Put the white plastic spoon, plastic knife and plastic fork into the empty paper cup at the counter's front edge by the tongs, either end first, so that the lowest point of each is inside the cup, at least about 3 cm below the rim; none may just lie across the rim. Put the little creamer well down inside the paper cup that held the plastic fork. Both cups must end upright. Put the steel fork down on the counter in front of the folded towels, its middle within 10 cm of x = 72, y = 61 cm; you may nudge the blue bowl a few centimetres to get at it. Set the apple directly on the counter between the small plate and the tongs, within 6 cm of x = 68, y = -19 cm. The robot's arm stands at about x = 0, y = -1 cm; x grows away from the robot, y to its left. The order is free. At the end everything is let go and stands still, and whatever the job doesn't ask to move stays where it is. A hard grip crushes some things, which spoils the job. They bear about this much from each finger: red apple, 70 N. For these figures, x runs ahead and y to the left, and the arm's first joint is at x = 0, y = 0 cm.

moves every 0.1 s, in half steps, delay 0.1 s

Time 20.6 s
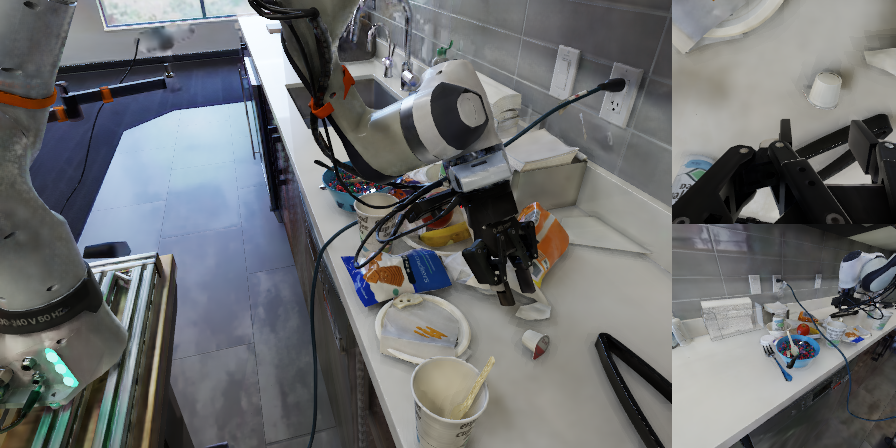C533 R561624371528582451583505556047e454496380

R524528519503504490500e519524510
R519524512502502493500e517522506
R518522508e515518505
R515520505
R515518505
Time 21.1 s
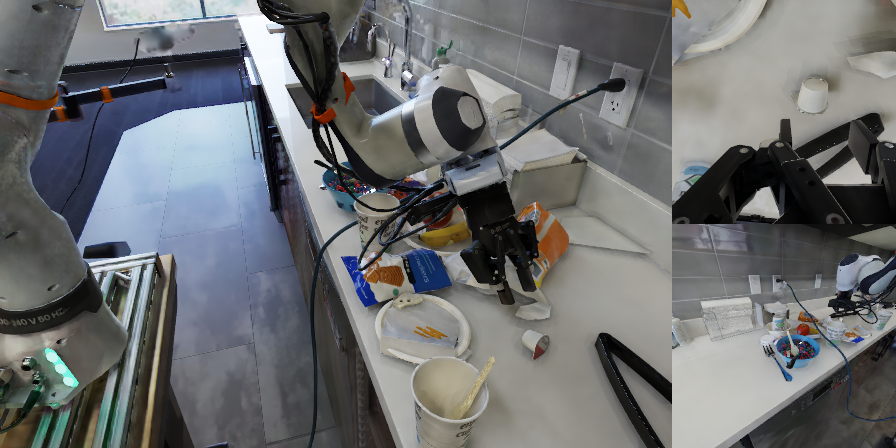C533 R563625372530581450585501553047e455498381

R513518506
R513518506
R510518505
R508514504
R504506500
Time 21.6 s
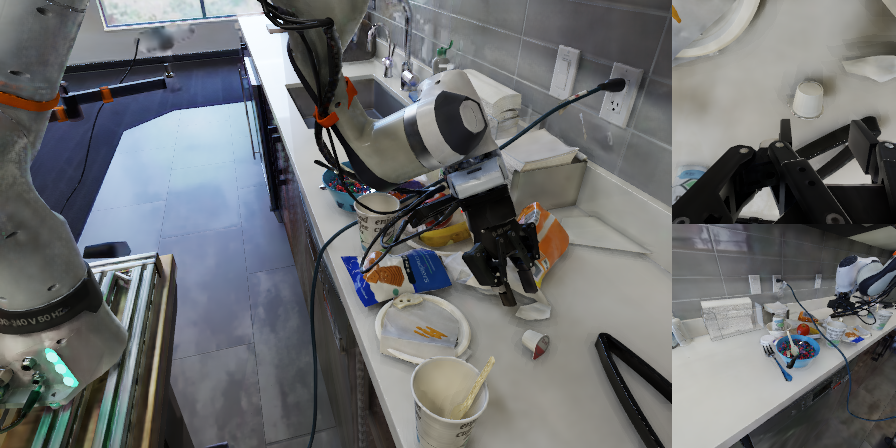C533 R564627373531582451584501554047e456499381

hold
hold
R500496500
hold
hold
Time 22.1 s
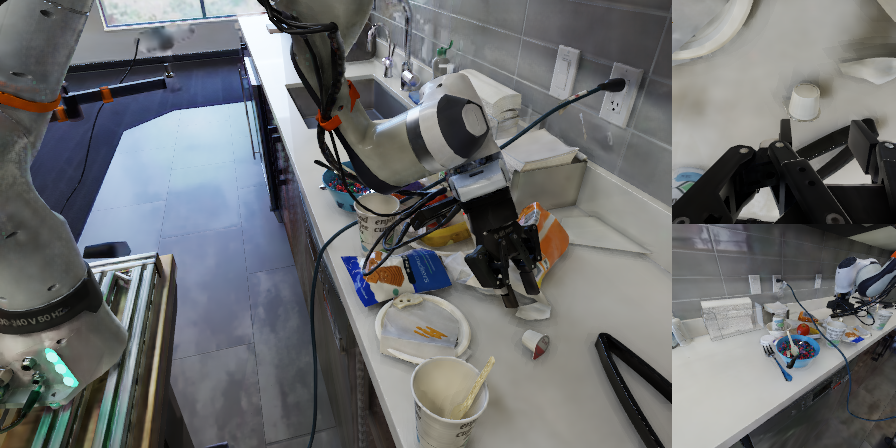C533 R565627373531582451584500554047e457500381

R496498500
R497498499
R496498500
R496498500
R496498500
R496498500
R496498500
R496498500
R496498500
R496498500
R496498500
R496498500
R496498500
R500518494
R503536486
R509556479
R518572474
R524574472
R531570474
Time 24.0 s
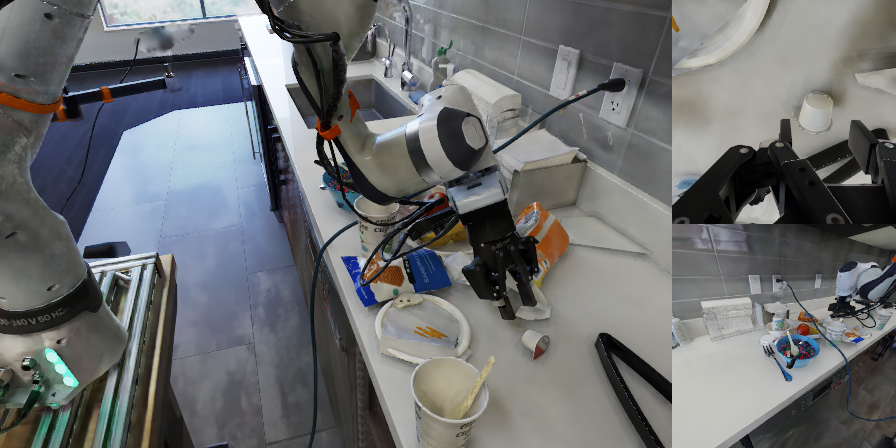C533 R563634370530582451584502554047e459502381

R537554480
R539544485
R538534492
R534528494
R529522498
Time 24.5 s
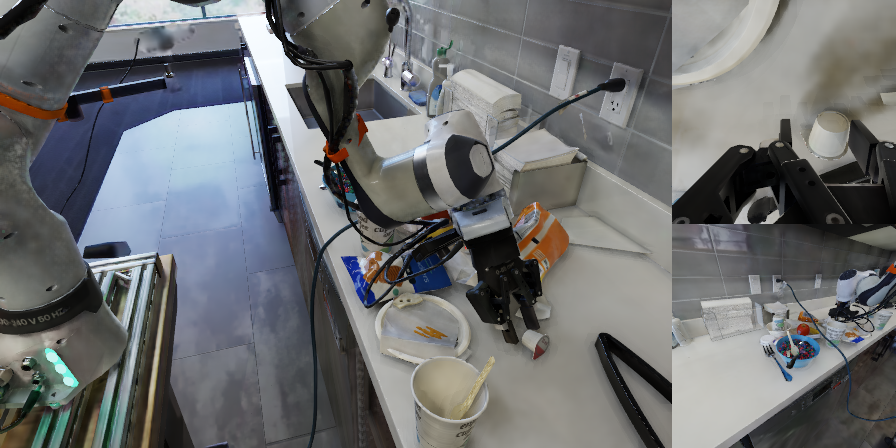C533 R565640366530582451584502554047e462507380

R527518498
R525516499
R523516500
R523516500
R523516498
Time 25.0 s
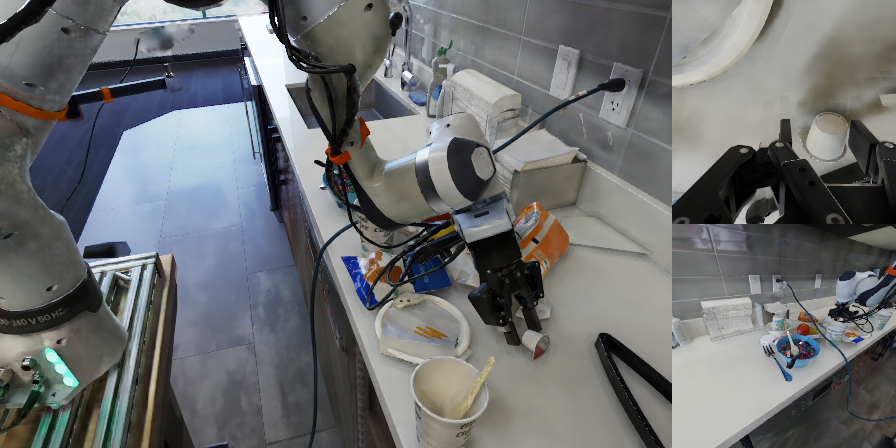C533 R566640366530582451584501554047e463508380

R521516499501498497460
R515512499501498497460
R508506499502500499460
R504500499500500500467
R498500501500500500470
